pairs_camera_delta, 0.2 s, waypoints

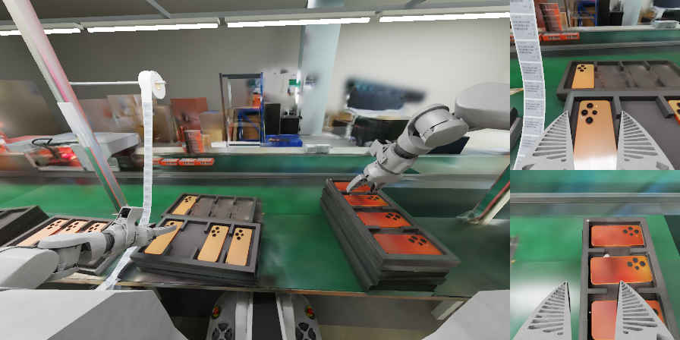R 438 82 645, 4 57 82, 100 1 -5, 86. L -395 245 674, 11 18 98, 99 5 -12, 89. Base. Camera 654, -1 -89 -45

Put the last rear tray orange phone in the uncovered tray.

R: position x=+0 y=+0 z=+0 grip=+1 | L: position x=+6 y=-13 z=+27 rotation rx=-0.8 ry=-0.3 rz=-0.3 grip=+1 | base forward=+0 left=+0 turn_left=+0.0
